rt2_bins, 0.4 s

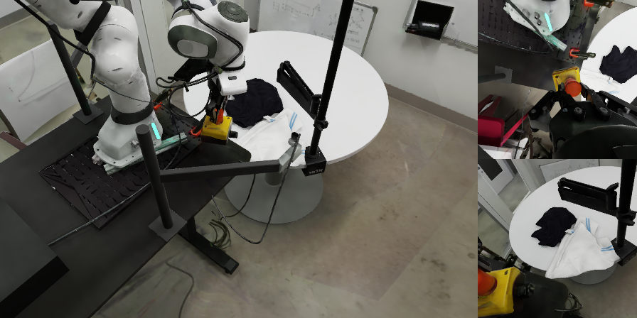R 114 -240 321, -2 17 -99, 97 24 2, 38. Camera -446 -772 1054, 49 40 -77, 63 -77 0

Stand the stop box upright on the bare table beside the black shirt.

0 207 158 126 129 128 142 255
